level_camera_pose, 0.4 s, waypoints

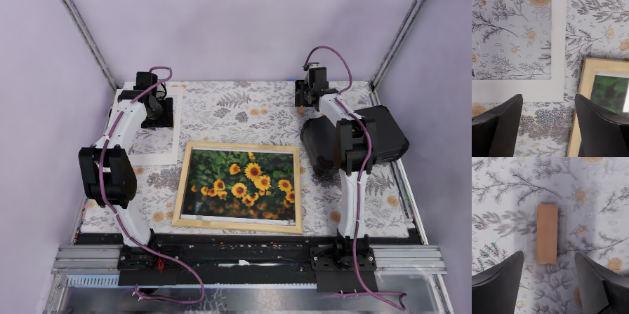R 259 890 782, -3 67 74, 100 1 3, 57. L -280 811 606, -1 88 48, 100 0 3, 56. Camera 954, -2 86 50, 100 2 0
R565722446497567574600501503057 L430703401499588548600500503056

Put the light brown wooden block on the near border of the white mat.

R563724450497564577600501503056 L430704402498588548600500503056
